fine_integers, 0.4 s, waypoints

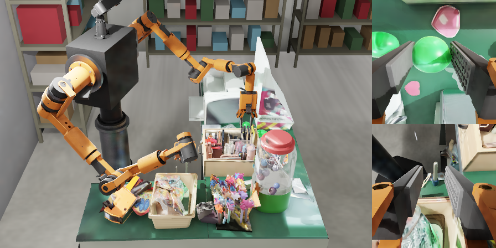R 424 -129 149, -19 55 -81, 95 31 0, 26. L 583 336 67, 2 -4 -100, -94 -35 0, 40. Camera 918 -1473 1317, -28 77 -56, 94 34 0
42361,-12866,14945,-15226,-20960,-4865,2649,58337,33608,6721,25583,-17753,586,4010

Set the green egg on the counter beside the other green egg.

42384,-12511,14435,-15311,-20994,-4956,2585,58407,33634,6066,25585,-17762,598,3284
